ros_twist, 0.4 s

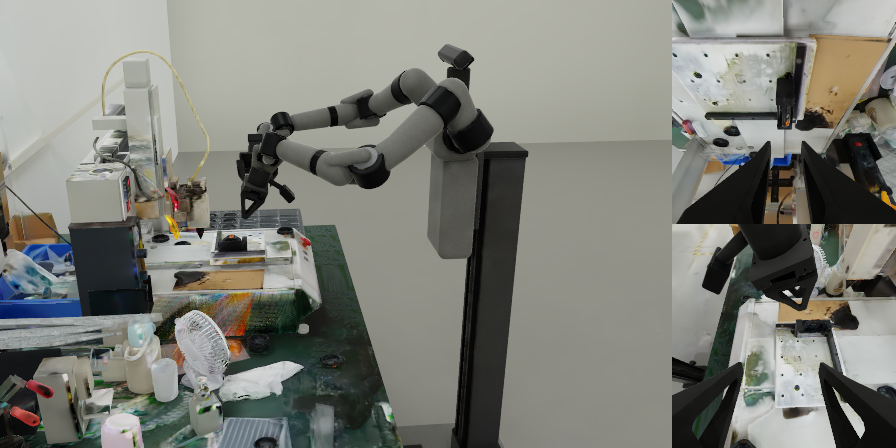R 513 -176 345, 2 82 -57, 100 -3 -2, 71. L 547 -41 300, 37 -2 -93, 1 100 -1, 29. Camera 496 1797 933, -10 -93 -34, -99 11 0

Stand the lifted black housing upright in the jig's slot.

right_twist: {linear: {x: 0.000, y: 0.000, z: 0.000}, angular: {x: 0.00, y: 0.00, z: 0.00}}
right_gripper: {position: 0.072}
left_twist: {linear: {x: 0.003, y: 0.000, z: -0.002}, angular: {x: 0.00, y: 0.00, z: 0.00}}
left_gripper: {position: 0.030}
